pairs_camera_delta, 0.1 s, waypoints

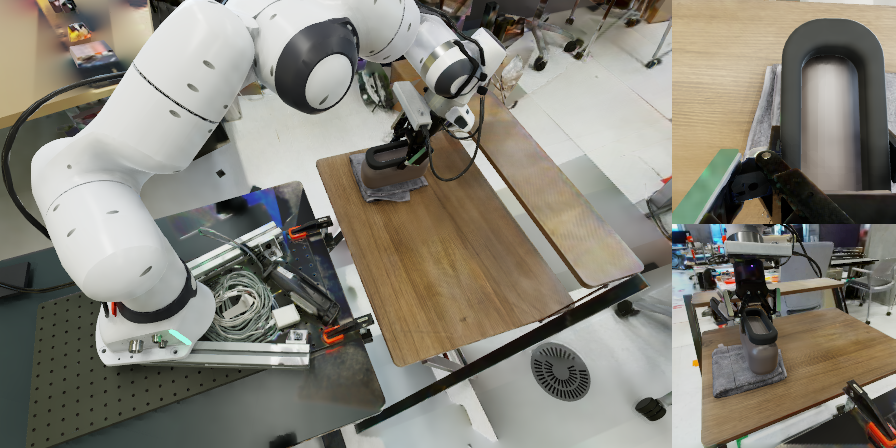R 154 -173 1000, -47 57 68, -30 -82 48, 67. Camera 833, 0 -57 -82

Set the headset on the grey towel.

position x=+4 y=+8 z=+11 rotation rx=-0.2 ry=+0.2 rz=+0.2 grip=-40
